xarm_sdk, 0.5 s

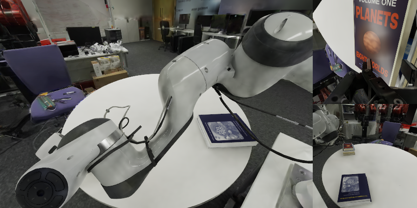R 638 491 130, 73 -18 -66, -59 33 -74, 52. Camera 228 464 562, 63 -50 -60, -64 -77 -3
arm.set_servo_cartesian([638.5, 490.7, 129.8, -131.9, 7.3, -110.7])
arm.set_gripper_position(508)

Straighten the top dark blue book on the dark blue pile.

arm.set_servo_cartesian([613.1, 502.0, 190.7, -132.6, 6.9, -112.1])
arm.set_gripper_position(752)
